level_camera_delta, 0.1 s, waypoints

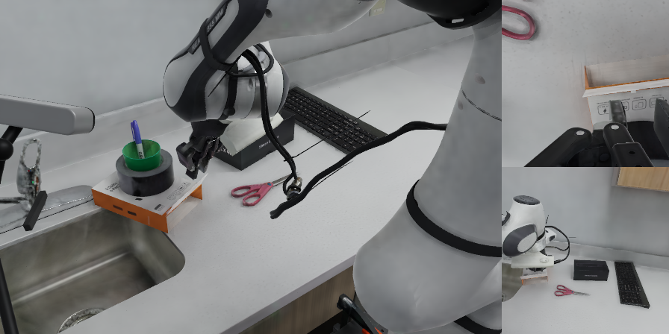R -105 532 790, -27 95 17, -59 -3 -81, 23. Camera 645, 0 56 83, 100 0 0

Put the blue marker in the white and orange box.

R481480519492515493541
